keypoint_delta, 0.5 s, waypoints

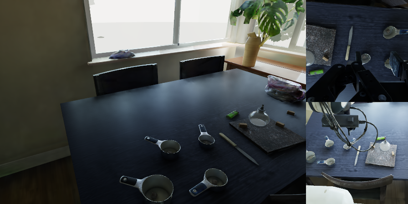R 390 90 420, -16 99 5, -84 -11 -54, 47. Camera 483, 0 45 89, 100 0 0

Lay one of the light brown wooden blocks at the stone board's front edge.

R568641637514498493526507501
